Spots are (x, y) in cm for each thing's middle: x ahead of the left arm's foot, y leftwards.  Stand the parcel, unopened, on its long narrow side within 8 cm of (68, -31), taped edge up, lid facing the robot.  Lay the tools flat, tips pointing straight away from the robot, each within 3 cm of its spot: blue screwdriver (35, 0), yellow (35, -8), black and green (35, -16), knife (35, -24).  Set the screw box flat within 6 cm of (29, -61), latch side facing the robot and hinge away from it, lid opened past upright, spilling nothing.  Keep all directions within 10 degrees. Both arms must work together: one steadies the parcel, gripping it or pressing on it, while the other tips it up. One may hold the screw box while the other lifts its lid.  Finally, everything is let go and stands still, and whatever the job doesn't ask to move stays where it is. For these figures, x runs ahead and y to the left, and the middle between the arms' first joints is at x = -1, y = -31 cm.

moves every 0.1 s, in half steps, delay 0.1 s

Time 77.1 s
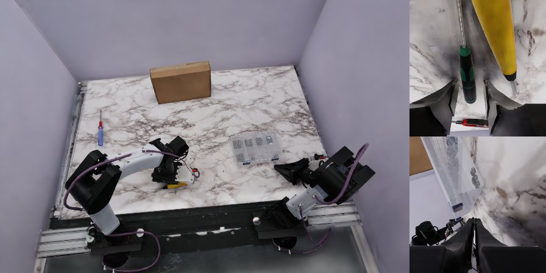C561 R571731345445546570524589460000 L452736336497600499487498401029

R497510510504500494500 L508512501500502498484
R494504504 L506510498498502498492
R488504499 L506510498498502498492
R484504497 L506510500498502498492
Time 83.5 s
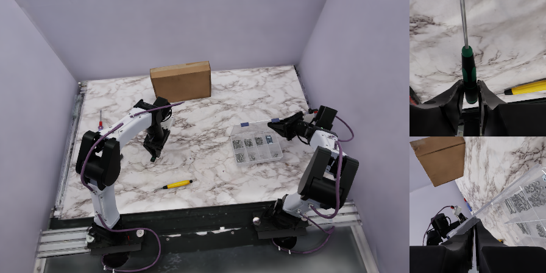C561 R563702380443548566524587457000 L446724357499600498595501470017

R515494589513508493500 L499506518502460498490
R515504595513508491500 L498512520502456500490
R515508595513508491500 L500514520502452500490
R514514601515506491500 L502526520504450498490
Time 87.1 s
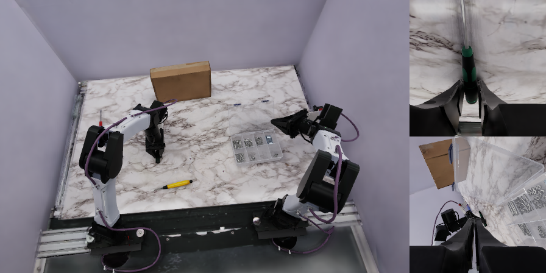C561 R566698380446547570526588461000 L445736361499600498599501511017

hold
hold
hold
hold
L500500498500502500525
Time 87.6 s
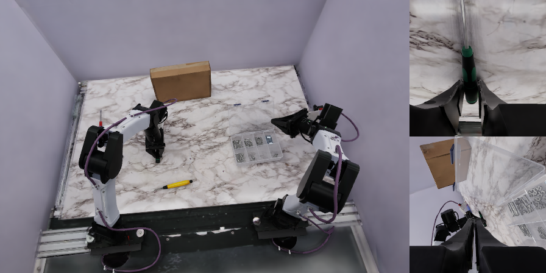C561 R566698380446547570526588461000 L445735361500600498599501511017

L500500500500502500525
L500500500500500500521
hold
hold
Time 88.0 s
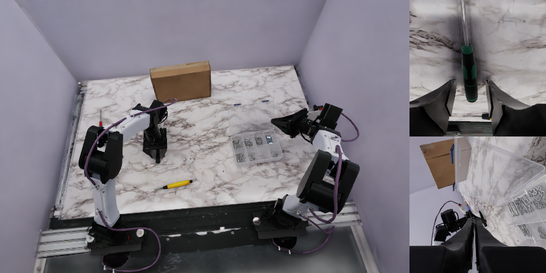C561 R566698380446547570526588461000 L445735361500600499599501511040

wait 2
L497474490496500502500
L493446481492500503500
L489424481494506504519
L487408491498512502519
L467426491502520498513
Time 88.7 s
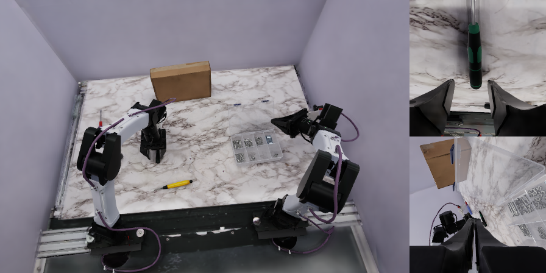C561 R566698380446547570526588461000 L444730357498600494599503510052

L445450486502526498500
L426476474500530500500
L417496463498532502500
L419508460498536502500
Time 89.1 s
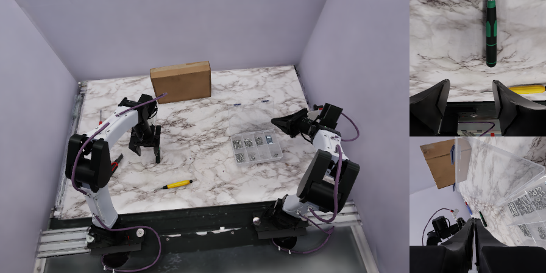C561 R566698380446547570526588461000 L436721355499600497600501500059

L420508466500538500500
L422506474502540498500
L421506482506540498500
L421506484506540498500
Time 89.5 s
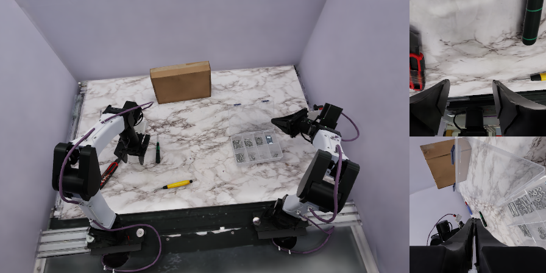C561 R566698380446547570526588461000 L424721347499600494599500485059

L421508482506540498500
L423508482506540498500
L421510482506540500500
L427510484504540500500
